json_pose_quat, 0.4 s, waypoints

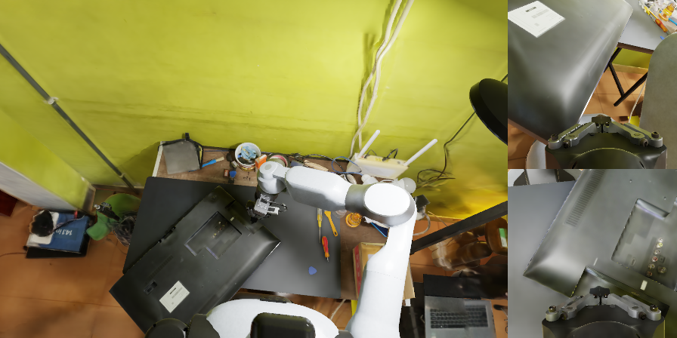R 394 70 72, -24 20 -95, 20 97 15, 0. L -63 233 22, 59 -49 -63, -24 -86 45, 0. Camera 75 47 1252, 42 3 -91, 9 -100 1
{"right": {"position": [0.394, 0.070, 0.072], "rotation": [0.132, -0.090, -0.983, -0.090], "gripper": 0.000}, "left": {"position": [-0.063, 0.233, 0.022], "rotation": [0.260, 0.903, -0.036, 0.340], "gripper": 0.000}}

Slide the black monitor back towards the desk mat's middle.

{"right": {"position": [0.384, 0.057, 0.040], "rotation": [0.137, -0.091, -0.982, -0.093]}, "left": {"position": [-0.047, 0.248, 0.003], "rotation": [0.261, 0.903, -0.037, 0.339]}}
